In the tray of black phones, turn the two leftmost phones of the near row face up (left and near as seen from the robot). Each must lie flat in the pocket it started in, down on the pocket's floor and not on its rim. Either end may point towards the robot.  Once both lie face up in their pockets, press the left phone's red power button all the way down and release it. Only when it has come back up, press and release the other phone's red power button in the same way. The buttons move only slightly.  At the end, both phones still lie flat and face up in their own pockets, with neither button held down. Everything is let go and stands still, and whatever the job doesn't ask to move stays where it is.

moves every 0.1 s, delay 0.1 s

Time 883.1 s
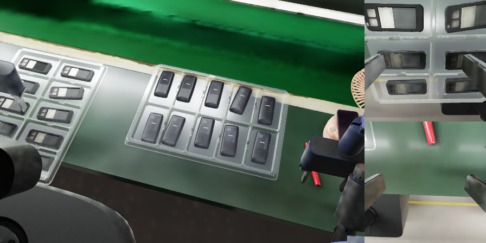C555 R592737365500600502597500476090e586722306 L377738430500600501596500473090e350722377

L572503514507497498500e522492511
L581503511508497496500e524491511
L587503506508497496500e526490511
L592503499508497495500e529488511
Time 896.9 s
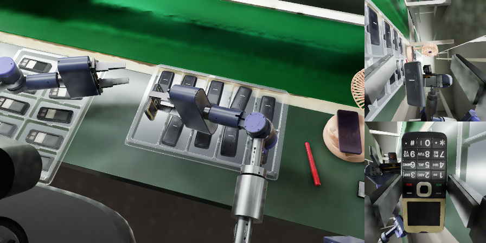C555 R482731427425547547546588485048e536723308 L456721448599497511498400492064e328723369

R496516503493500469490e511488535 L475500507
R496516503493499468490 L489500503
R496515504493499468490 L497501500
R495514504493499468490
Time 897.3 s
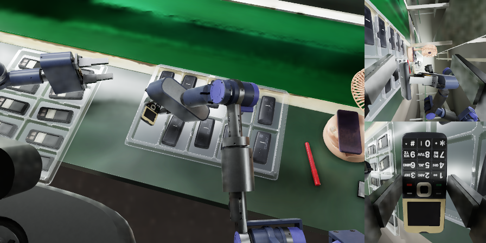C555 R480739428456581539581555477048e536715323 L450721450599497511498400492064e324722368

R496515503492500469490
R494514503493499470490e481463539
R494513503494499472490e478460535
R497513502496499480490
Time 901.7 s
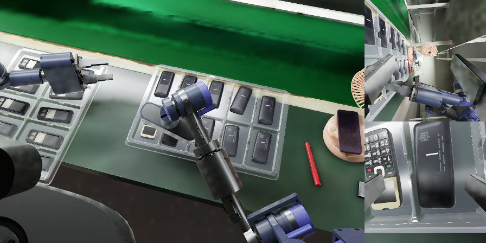C555 R492756417498592539589519460091e543718323 L450721450599497511498400492064e323722368

R489498501
R495500496
R497501494
R497501494e505501501
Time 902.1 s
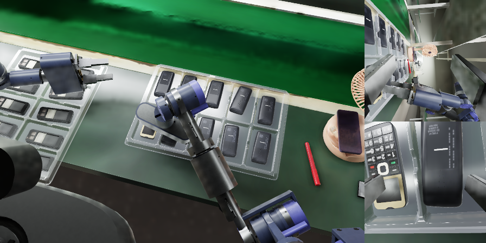C555 R489756417498592539590519460091e542718324 L450721450599497511498400492064e323722368

R506497494e511501501
R516494495
R513486500
R508479505
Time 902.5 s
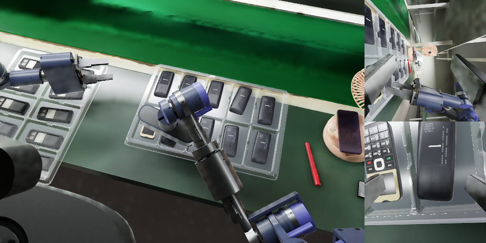C555 R493754414498592538589519460091e545717325 L450721450599497511498400492064e323722368

R508486513499500496465
R510495520499500493465
R515498531497500489483
R520499539496500486500
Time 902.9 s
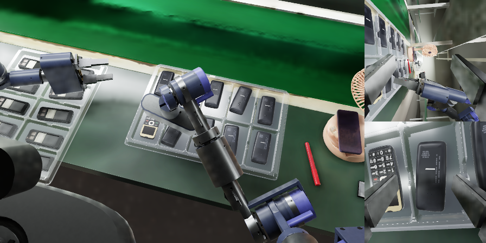C555 R497750423506593536591509459059e544712332 L450721450599497511498400492064e323722368

R516501532497499489500
R510505520498499493500
R504506510500500497500
R500507503
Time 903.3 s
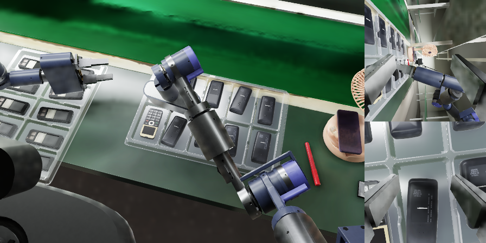C555 R502752432517593533592497460058e541704341 L450721450599497511498400492064e323722368

R500505500
hold
hold
hold
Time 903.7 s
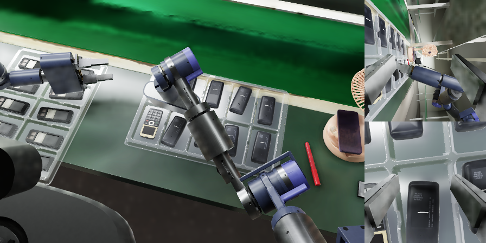C555 R502753432517593534592498460057e541704341 L450721450599497511498400492064e323722368

R500505500
R501510500
R501508499
R501502499
hold
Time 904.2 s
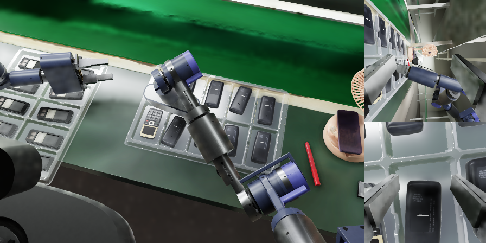C555 R502755432517593534592498460057e541705340 L450721450599497511498400492064e323722368

hold
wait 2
R500505500
R500509500
R500506500
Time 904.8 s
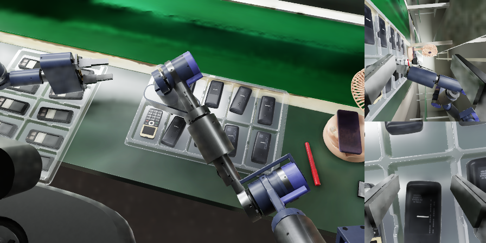C555 R502756432517593534592498460057e541705340 L450721450599497511498400492064e323722368

hold
hold
hold
R500502500
R500505500
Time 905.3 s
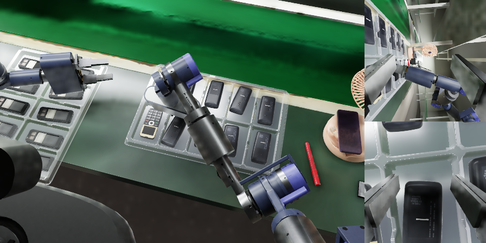C555 R502758432517593534592498460057e541706339 L450721450599497511498400492064e323722368

R500504500
hold
R500500500500500500482
R500500500500500500482
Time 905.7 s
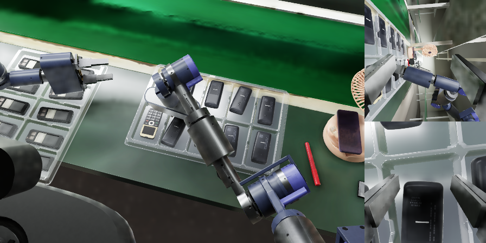C555 R502759432517593534592498460049e541706339 L450721450599497511498400492064e323722368

R500500500500500500491
R500500500499500500491
R500500500500500500491
hold
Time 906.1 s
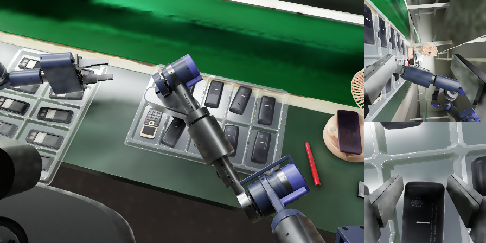C555 R502759432517593534592498460049e541706339 L450721450599497511498400492064e323722368

hold
hold
hold
R501494501
R502489503
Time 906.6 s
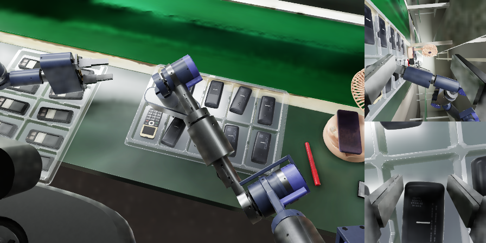C555 R503759432517593533592497460049e541706340 L450721450599497511498400492064e323722368

R502487502
R501487501
R501482501501500504490
R501476502503499509490
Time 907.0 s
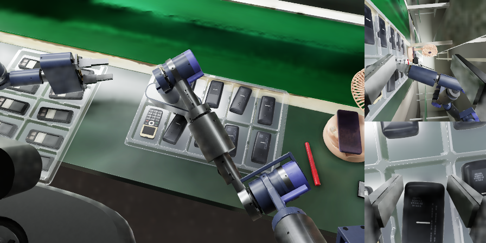C555 R503752433515593534592499460049e544706339 L450721450599497511498400492064e323722368

R499477502507498518490
R498480502510498525490
R499483501510498529490
R498483501510498530490
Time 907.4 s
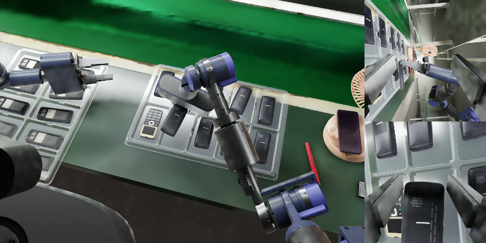C555 R502743434483587546587535466049e553714330 L450721450599497511498400492064e324722368

R498483501511498531490 L508500494499501500500
R498483501511498531490e511525455 L516500488499502500500
R499483500511498530490e504521456 L532500475497505501500
R498483500511498531490 L543500465496507501500
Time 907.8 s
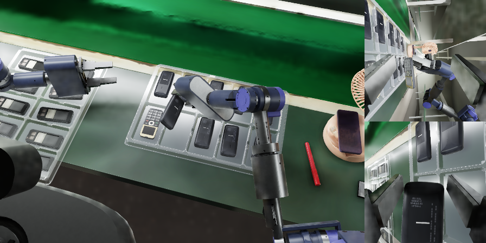C555 R500735435450565556566571477049e559723316 L454722445600498508499400494064e326723368

R498482501510498531490 L548499463497506501500
R499483501510498531490 L549499465497506501500
R498482501510498530490 L544499474498504500500
R498483500508498529490 L538499483
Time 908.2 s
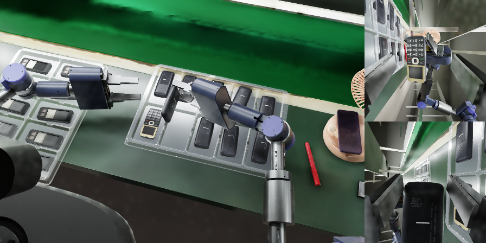C555 R499725435424521562524597497049e556728303 L476721429600499499499400499064e335724368

R498486501506499522490 L526500490
R499491501504499515490 L517500494
R499496500502499507490 L508500498
L502499499
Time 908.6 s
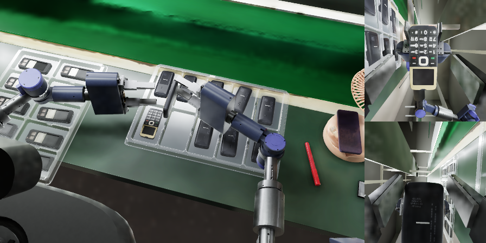C555 R499722436421499561502600504049e551728301 L484721426600499499499400499064e341725368

hold
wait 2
L505500499500501501500
L510500498
L515500497501500501500
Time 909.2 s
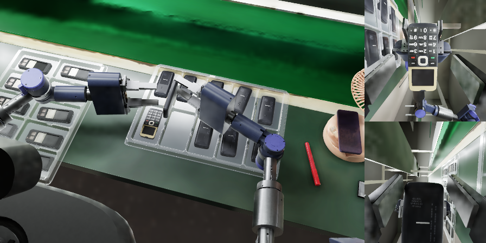C555 R498722436421498561501600504049e550728301 L485721426600500498500400500064e342725369

L518501496501500502500
L516500496
L513499497
L510500497
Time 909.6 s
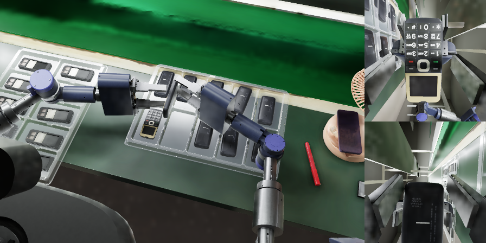C555 R498722436421498561501600504049e550728301 L492721425600502498502400499064e346725370

L508500498
L504500499500500500475
L501500500501500500475
L500500500500500500490
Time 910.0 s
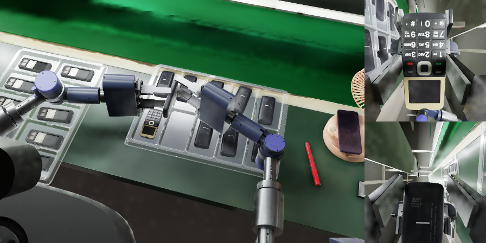C555 R498722436421498561500600503049e550728301 L494722424600502498502400498048e348725370

L500500500500500500492
L500500500500500500492
L500500500500500500492
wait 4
R500500500500500500517
R500500500500500500517
R500500500500500500506
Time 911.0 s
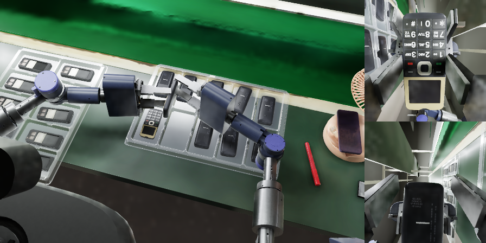C555 R498722436421498561500600503065e550728301 L494722424600502498502400498048e348725370

hold
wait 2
R504501499 L499499500
R508500498 L497500500
R516501493499500496500 L496503501501500504490
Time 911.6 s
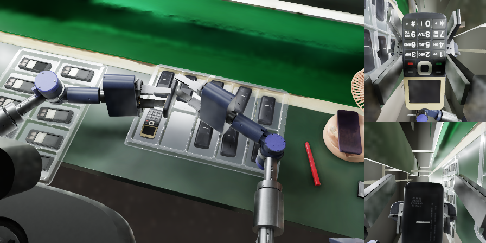C555 R500722436421498561500600503065e553728300 L494722424600502498502400498048e347724372

R522502490498500492500 L497505501502500508490
R528504483496500483500 L500511500506500517490
R531505477494500476500 L502515500508500524490
R534506473493500471500 L503516501510500529490
